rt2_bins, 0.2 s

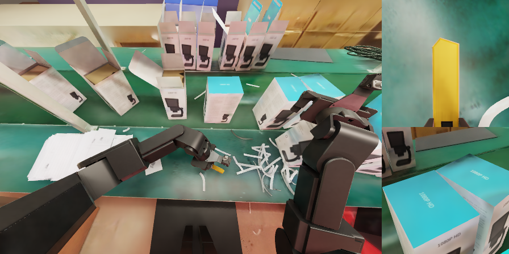R 472 -361 327, 85 -45 -26, -47 -88 1, 99. L 336 -50 82, -23 -42 -88, -89 45 2, 15. Base. Camera 218 25 600, 50 2 -86, 1 -100 -1

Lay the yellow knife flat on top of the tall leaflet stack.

0 128 128 128 128 128 128 1 128 128 129 128 127 127 255 128 128 128
